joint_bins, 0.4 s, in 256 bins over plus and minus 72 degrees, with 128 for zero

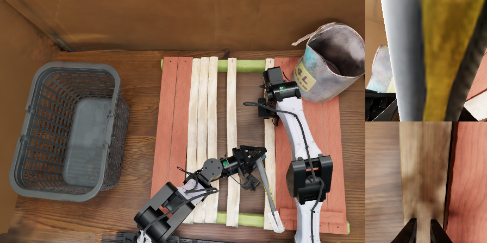R joints 10 138 123 -73 0 10, 476 -162 65, 5 0 -100, -2 -100 0, 12. L joints -40 114 40 71 27 73, 312 -121 148, 38 -92 -4, -31 -8 -95, 38. Camera 156 7 1128, 26 13 -96, 4 -99 -13

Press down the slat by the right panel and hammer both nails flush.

128 128 128 128 128 128 29 128 129 128 129 129 131 0
